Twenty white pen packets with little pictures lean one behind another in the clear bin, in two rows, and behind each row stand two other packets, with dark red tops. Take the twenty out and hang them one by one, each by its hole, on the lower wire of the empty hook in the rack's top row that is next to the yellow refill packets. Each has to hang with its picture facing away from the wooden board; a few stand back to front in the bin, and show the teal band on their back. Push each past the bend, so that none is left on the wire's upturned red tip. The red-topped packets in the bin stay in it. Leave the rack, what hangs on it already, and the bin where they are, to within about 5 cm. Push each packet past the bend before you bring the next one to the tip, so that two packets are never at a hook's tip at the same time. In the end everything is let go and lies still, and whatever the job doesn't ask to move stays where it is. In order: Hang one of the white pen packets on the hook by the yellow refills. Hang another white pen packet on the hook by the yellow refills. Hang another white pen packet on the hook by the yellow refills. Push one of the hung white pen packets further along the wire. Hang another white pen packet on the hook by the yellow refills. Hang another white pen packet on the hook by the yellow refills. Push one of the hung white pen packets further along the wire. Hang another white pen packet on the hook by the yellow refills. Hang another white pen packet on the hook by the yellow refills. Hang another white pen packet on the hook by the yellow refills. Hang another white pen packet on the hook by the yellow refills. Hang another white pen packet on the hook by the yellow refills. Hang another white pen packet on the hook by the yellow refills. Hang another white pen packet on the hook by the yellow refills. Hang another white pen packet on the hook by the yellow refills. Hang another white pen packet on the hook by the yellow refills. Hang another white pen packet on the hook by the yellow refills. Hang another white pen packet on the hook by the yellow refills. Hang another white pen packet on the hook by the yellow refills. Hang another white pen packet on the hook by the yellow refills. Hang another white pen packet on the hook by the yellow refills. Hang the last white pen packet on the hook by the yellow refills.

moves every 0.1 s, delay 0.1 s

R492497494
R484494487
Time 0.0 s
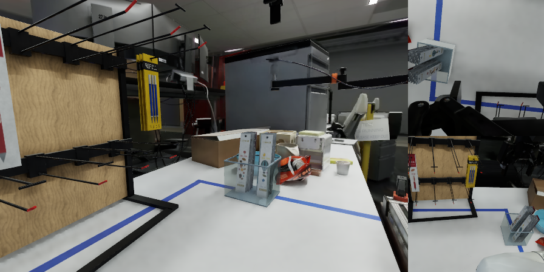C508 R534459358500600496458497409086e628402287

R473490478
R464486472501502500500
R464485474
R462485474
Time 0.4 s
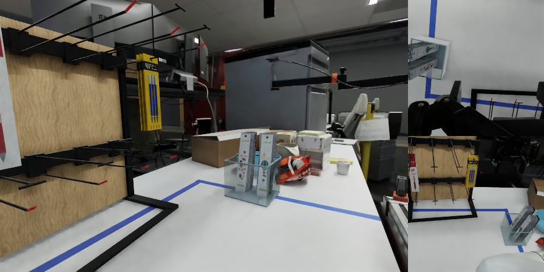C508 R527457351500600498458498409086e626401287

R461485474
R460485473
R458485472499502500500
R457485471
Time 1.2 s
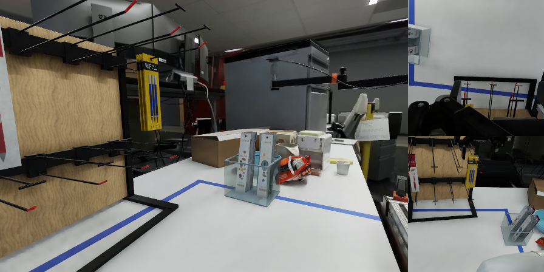C508 R505451335500600500456500410086e616396291

R454490472499503500500
R454491472
R455492473
R464493480
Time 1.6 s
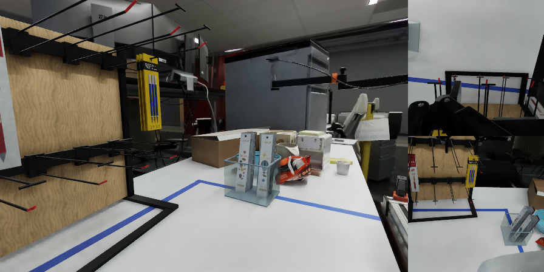C508 R495450328500600500455500411086e610394294

R468494483499502501500
R472494486
R474494486
R476495487
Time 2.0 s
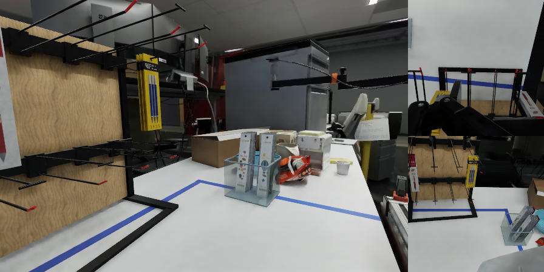C508 R487449323501600500455501411086e603393296

R479495488
R481496490
R483496491
R484496492
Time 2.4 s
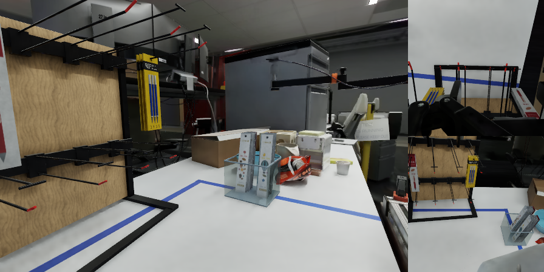C508 R484449320501600500455500411086e600392297

R484496492500502501500
R485496493
R488496495
R490497497
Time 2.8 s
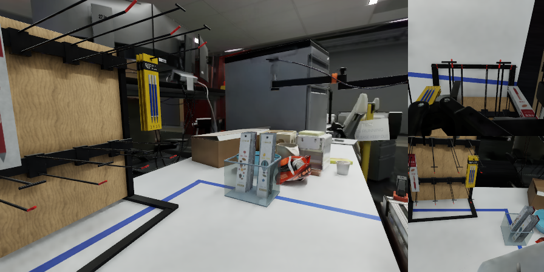C508 R481448318501600500454500411086e598392298

R492497498
R494497499
R494497499
R494497499
R495498499
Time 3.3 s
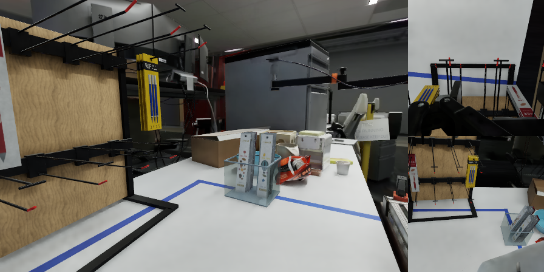C508 R480448318500600500453500412086e597392299

R496499499
R498500500
hold
hold
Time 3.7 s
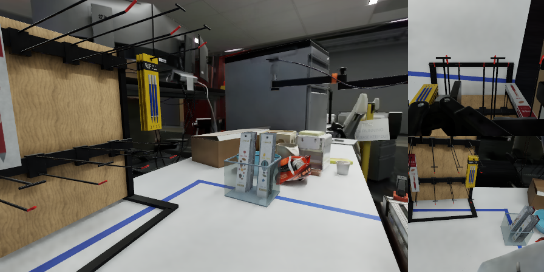C508 R479448318500600499453499412086e597392299

hold
hold
R510500507500503499467
R518501512500507499467
R531502519499512498469
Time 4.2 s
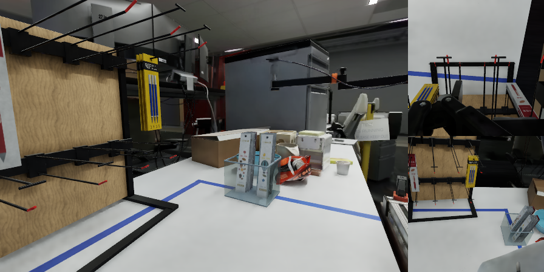C508 R479448318500600500451500413074e597392299

R544503524499515498479
R547504523499515497489
R552505522498516498500
R554506520498517498500
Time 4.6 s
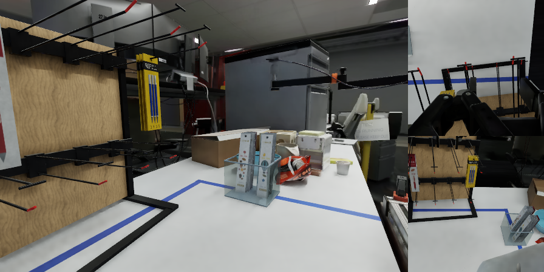C508 R487448326501600500439501421052e601392297

R557507521497518498500
R546507513497513498500
R545509514497513498500
R545511515496515498500
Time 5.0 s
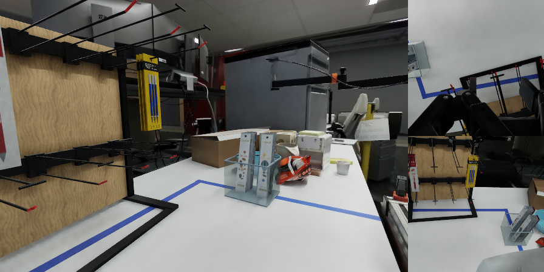C508 R497448333502600500428501431052e608394294

R549513520496517498500
R540511514496513499500
R539513516496513499500
R539515518496515499500
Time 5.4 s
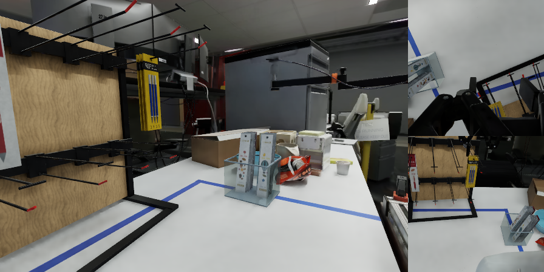C508 R507451340503600497419501442052e611395291

R541518523496517499500
R534515517496513499500
R531517519497513499500
R529520522497515499500
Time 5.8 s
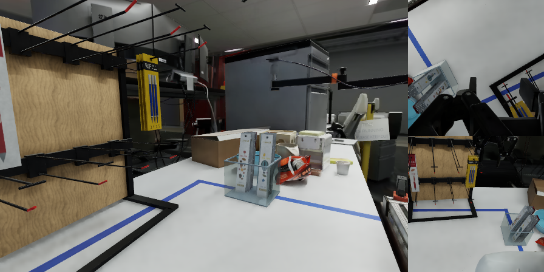C508 R514455348504600494411501454053e613396289

R530524528497517500500
R524520522498513500500
R521523524498513501500
R518525526498514501500
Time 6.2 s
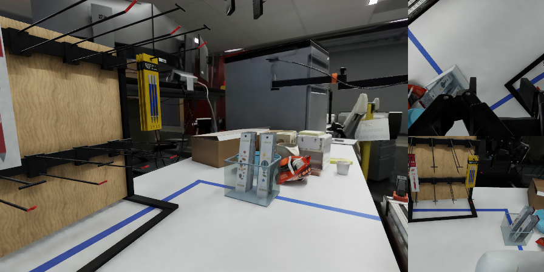C508 R521460356504600491406501467053e612396289

R517530532498517500500
R514524524498513500500
R511527526497513500500
R508528527497514500500
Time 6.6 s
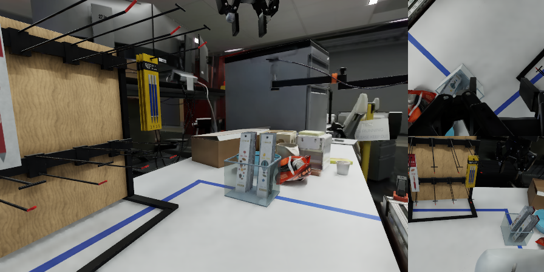C508 R524466364503599489402501481053e609395290

R508532532497517500500
R508526524498513500500
R507528525497513500500
R506529527497515501500
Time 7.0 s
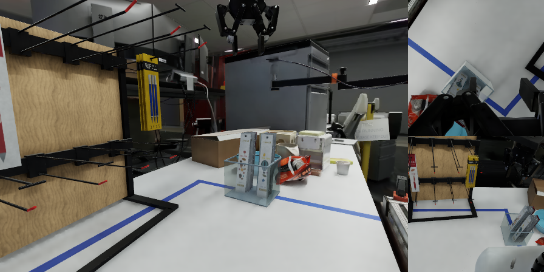C508 R525473373502599487400501495053e605393294

R506532532497517501500
R506526523497513501500
R505527524497514501500
R504528525497515502500
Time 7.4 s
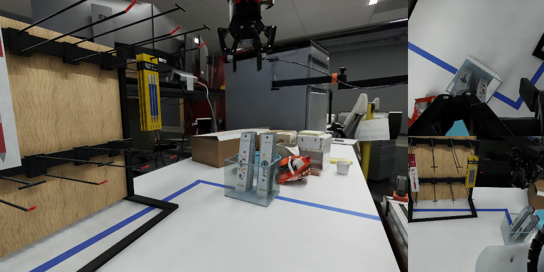C508 R526481382500599486400501509053e600392300

R504530530496517502500
R504524522496514502500
R503526523496515503500
R500527525496516503500
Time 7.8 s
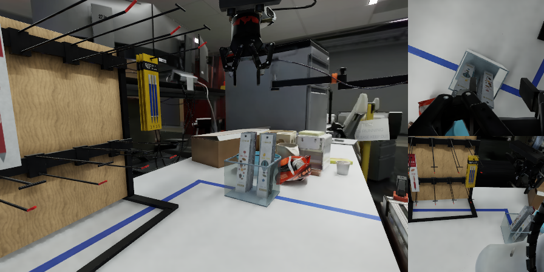C508 R528489391499599486403502522053e596391306

R500529529496518503500
R500522522496514503500
R501526521496514503500
R500530521496516504500
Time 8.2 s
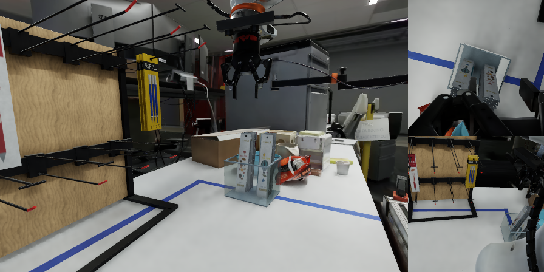C508 R529497398496599485407501536053e592391312

R501533521496517504500
R502528516496514503500
R502527512496512503500
R501523508497510503500
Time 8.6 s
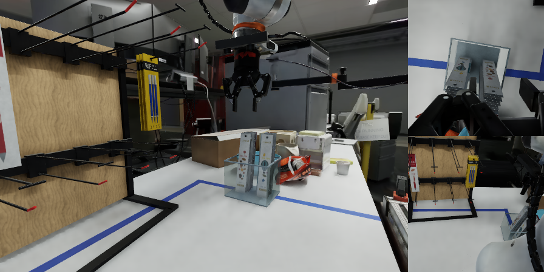C508 R529506403493598484412501547053e588392318

R501520506497509503500
R502518504498508503500
R502515503498507503500
R503513501498506503500
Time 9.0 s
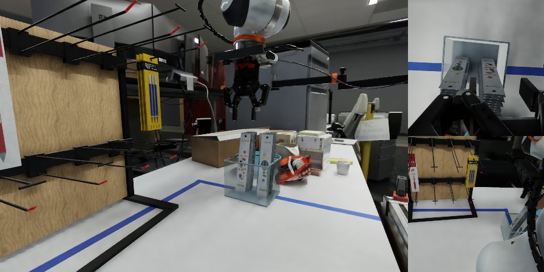C508 R529512406491598483415501553053e586393323

R503511500498506503500
R504511500498505503500
R504510499498505503500
R504511499498505503500
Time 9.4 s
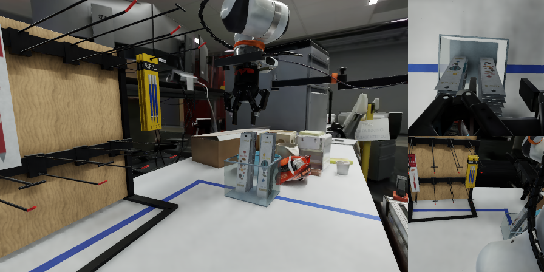C508 R529515407490598483416501555053e584393325

R504508498498505503500
R504505497498504503500
R503503496499503502500
R503501496499503502500
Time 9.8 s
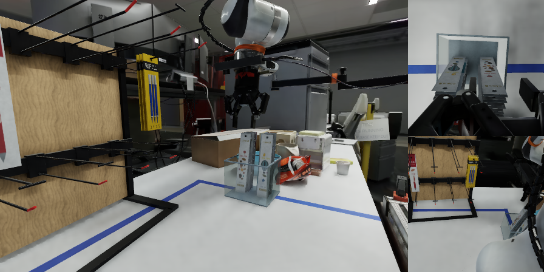C508 R529517408490598483418501557053e584394326

R503500496499503502500
R503500495499503502500
R503500495499502502500
R503500496
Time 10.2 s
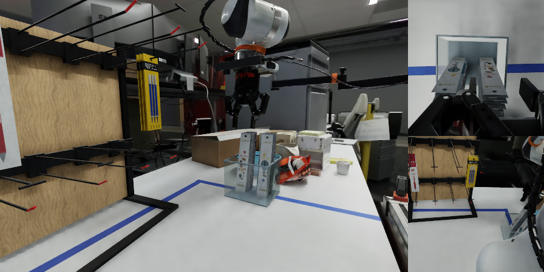C508 R529518408489598482419501558053e584394326

R503499497
R502498498
R501497498
R500497499
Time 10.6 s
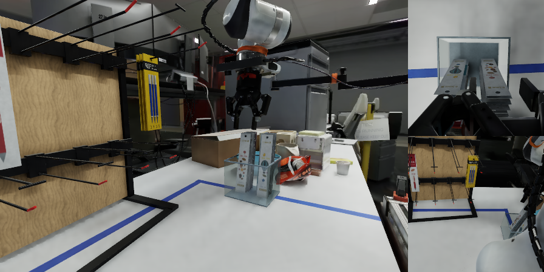C508 R530518407488598482419501559053e584394326

R500498499
hold
hold
hold
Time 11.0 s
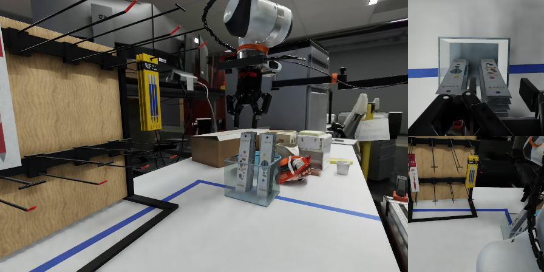C508 R530517407487598482419500559053e585393325

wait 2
R499506501
R498511502
R498510502
R497513504
